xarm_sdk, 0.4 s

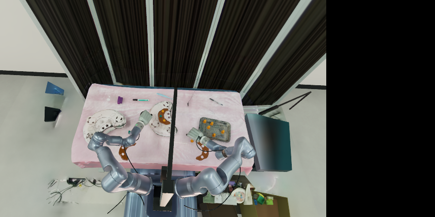R 383 -215 56, -7 6 -100, 56 83 1, 32, tips -21 93 121, -36 123 139, -40 79 98, -50 82 79, -68 78 74. L 497 164 110, 26 25 -93, 79 -61 6, 97, tips -8 65 137, 4 153 140, 15 78 86, 28 81 72, 46 79 68. Camera -146 24 1382, 51 0 -86, 4 -100 3
right.set_servo_cartesian([383.4, -214.6, 56.3, 179.6, -5.4, 146.1])
right.set_gripper_position(262)
right.move_thumb(-20.8, 93.1, 120.5)
right.move_index(-36.5, 123.2, 139.2)
right.move_middle(-39.8, 78.6, 97.7)
right.move_ring(-50.5, 82.4, 78.7)
right.move_little(-68.2, 78.0, 73.8)
left.set_servo_cartesian([496.5, 163.8, 109.9, 176.3, -20.9, 53.5])
left.set_gripper_position(797)
left.move_thumb(-7.8, 65.0, 137.4)
left.move_index(3.6, 153.0, 140.2)
left.move_middle(14.8, 77.6, 86.3)
left.move_ring(27.5, 80.6, 72.2)
left.move_little(46.0, 78.8, 68.2)

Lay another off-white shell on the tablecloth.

right.set_servo_cartesian([385.3, -219.3, 49.1, 180.3, -19.3, 148.1])
right.set_gripper_position(308)
right.move_thumb(-20.6, 93.5, 119.9)
right.move_index(-36.4, 122.5, 139.0)
left.set_servo_cartesian([479.9, 229.4, 116.8, 172.6, -14.3, 66.2])
left.set_gripper_position(776)
left.move_thumb(-7.8, 65.3, 137.3)
left.move_index(3.6, 152.5, 140.3)
left.move_middle(14.8, 77.6, 86.2)
